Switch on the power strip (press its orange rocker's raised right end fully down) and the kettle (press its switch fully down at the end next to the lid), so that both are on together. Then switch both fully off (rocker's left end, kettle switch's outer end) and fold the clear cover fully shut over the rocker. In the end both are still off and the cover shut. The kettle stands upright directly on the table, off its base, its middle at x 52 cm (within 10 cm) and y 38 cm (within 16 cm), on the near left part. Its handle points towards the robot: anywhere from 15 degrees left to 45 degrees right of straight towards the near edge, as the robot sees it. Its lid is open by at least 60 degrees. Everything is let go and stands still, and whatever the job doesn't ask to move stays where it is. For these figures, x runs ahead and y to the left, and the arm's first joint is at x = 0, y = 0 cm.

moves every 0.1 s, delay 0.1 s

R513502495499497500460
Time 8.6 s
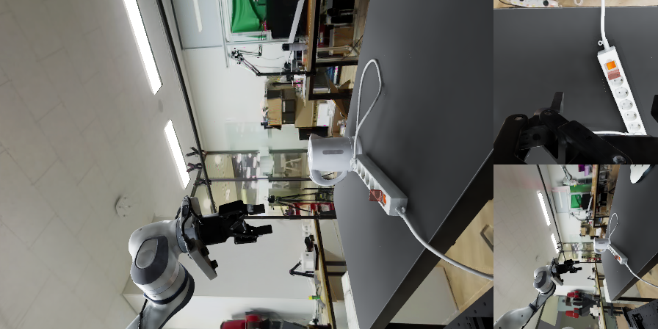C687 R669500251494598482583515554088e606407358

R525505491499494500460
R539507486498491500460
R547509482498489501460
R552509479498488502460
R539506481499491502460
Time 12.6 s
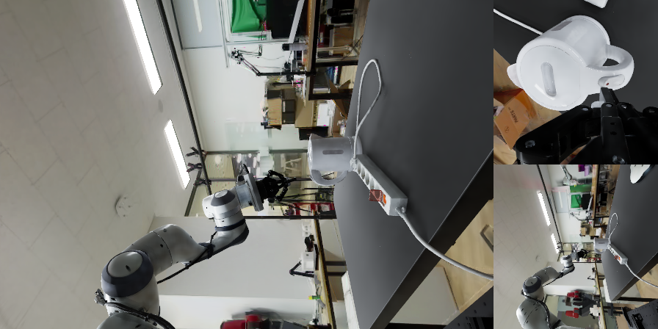C687 R764520214512594469519529594000e660420294

R515498492498496502500
R514498493498496502500
R514498493498497501500
R512498494499497501500
R509498495
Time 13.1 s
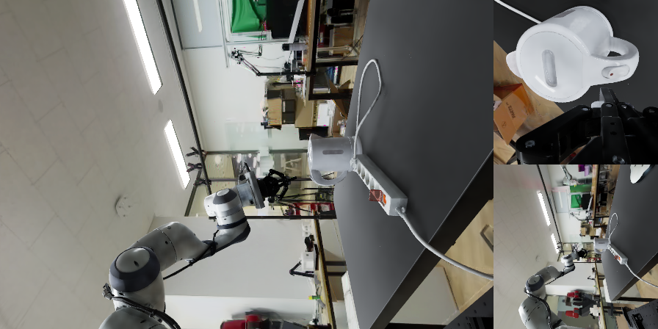C687 R768520213513594468516530594000e662423293

R506497495
R505497496
R504496496
R504497497
R503498497
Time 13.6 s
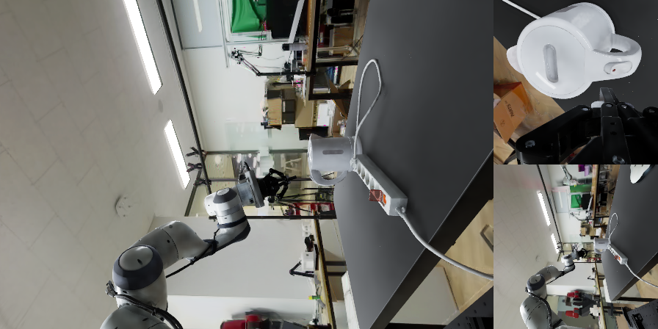C687 R769519212513594468515530594000e663424292

R501500498
hold
hold
hold
hold
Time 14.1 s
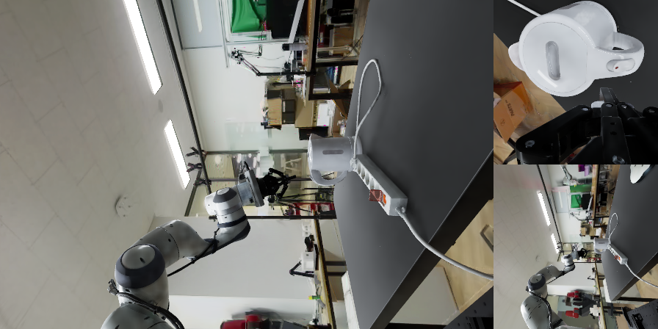C687 R770520211512594468514530594000e664424291

hold
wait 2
R497508501500499500500
R494517502500498500500
R491525503500496500500
R490530503500495499500
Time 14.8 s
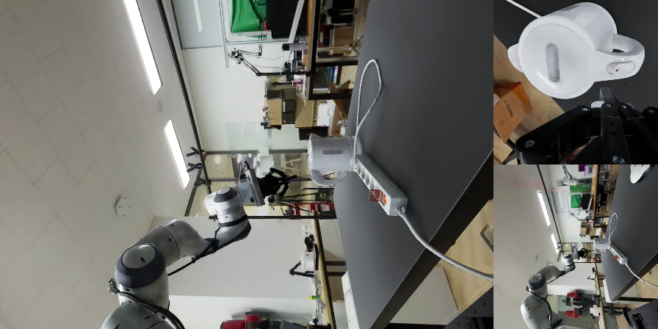C687 R769521211512594468513530594000e663425291

R492529503500496499500
R494526502
R496521502
R498518502
R498515501
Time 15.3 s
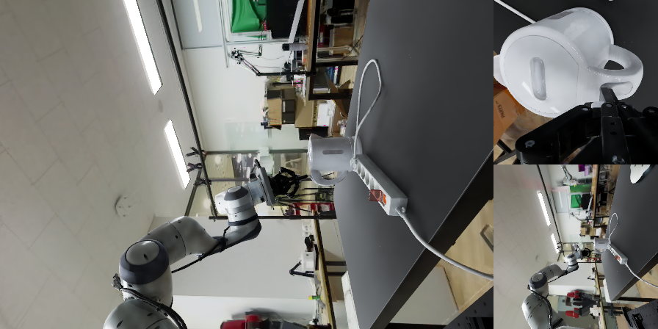C687 R767531212513594469509530595000e664427289

R498514500
R497513500
R497514501
R497512502
R497511502
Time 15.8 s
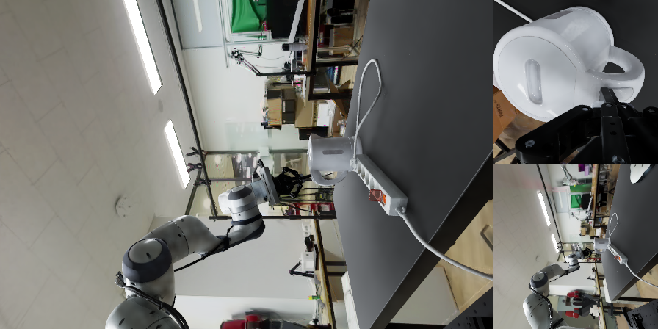C687 R767533211513594469508530595000e664427288

R497502502
R497493502
R497479505
R497465507
R497467507
R495475508
R494487507
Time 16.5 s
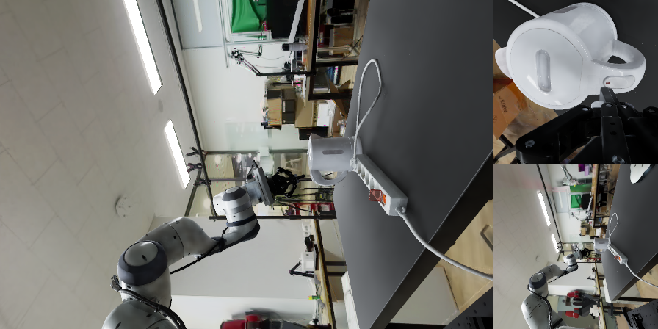C687 R768525211514593467508532594000e663425290

R494496507
R494500506
R494500507
R494500507
R495499506
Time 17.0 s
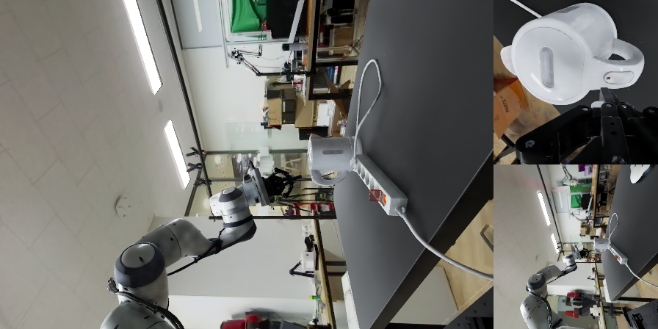C687 R768525212514594468509531595000e663424291

R495498504
R496497502
R498498500
hold
hold
